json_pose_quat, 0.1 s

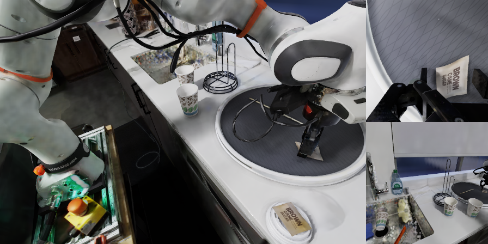R 642 -311 231, -2 0 -100, 85 52 -2, 61. Camera 264 -495 676, 19 71 -67, 90 -40 -16
{"arm": {"position": [0.642, -0.311, 0.231], "rotation": [0.010, -0.490, -0.872, 0.004], "gripper": 0.061}}

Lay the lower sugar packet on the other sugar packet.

{"arm": {"position": [0.653, -0.316, 0.219], "rotation": [0.001, -0.478, -0.878, 0.000], "gripper": 0.062}}
